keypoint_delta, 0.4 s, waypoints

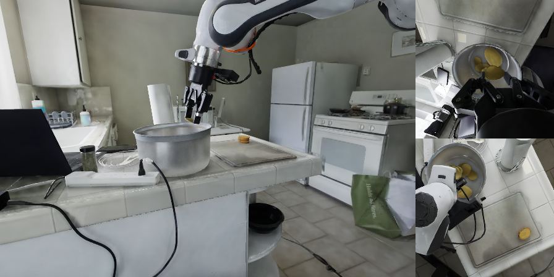R -53 79 696, -25 96 8, 50 20 -85, 58. Camera 243, -1 21 98, 100 3 0

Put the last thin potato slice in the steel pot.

R441550489478490487502502535
